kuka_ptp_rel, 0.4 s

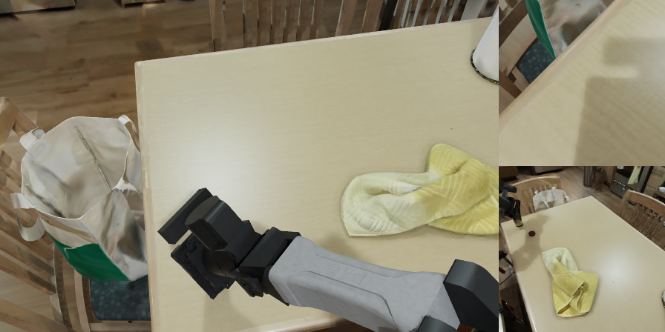R joints 43 106 69 -14 0 0, 324 301 74, 46 42 -78, 68 -73 0, 44. Camera 44 284 797, 56 -9 -83, -16 -99 0

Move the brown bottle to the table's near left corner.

PTP_REL {A1 1.41, A2 0.97, A3 -3.34, A4 4.23, A5 0.65, A6 0.06}
GRIP(33.8)
